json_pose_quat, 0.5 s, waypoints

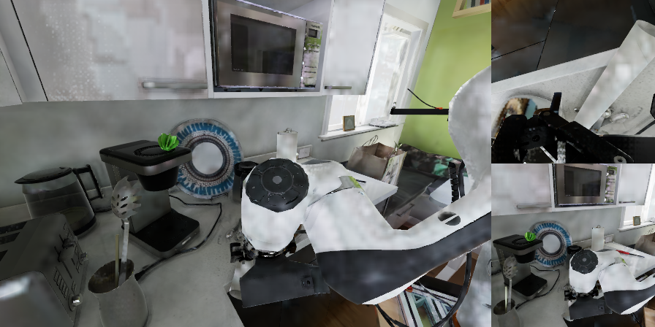R 490 103 120, 20 -44 -87, 84 53 -8, 88. Camera 370 443 515, 40 -84 -36, -90 -43 0
{"arm": {"position": [0.490, 0.103, 0.120], "rotation": [0.200, 0.458, 0.852, -0.153], "gripper": 0.088}}

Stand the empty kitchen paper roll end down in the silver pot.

{"arm": {"position": [0.531, 0.146, 0.101], "rotation": [0.225, 0.584, 0.761, -0.171]}}
